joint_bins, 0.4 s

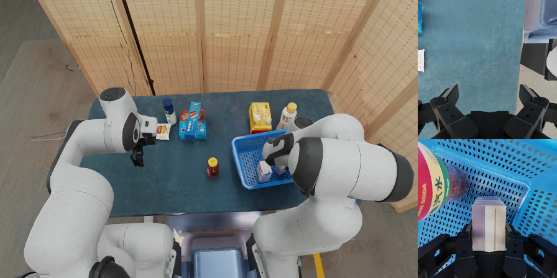R joints -3 -3 -13 -163 -5 160 8, 345 -349 81, -1 -2 -100, -90 -43 2, 38. L joints -1 -39 1 -154 0 112 45, 323 247 300, -5 0 -100, -100 0 5, 85. Camera -121 2 1122, 51 -1 -86, -6 -100 -2

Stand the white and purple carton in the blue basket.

129 128 127 128 128 128 128 1 128 128 128 128 128 128 128 255
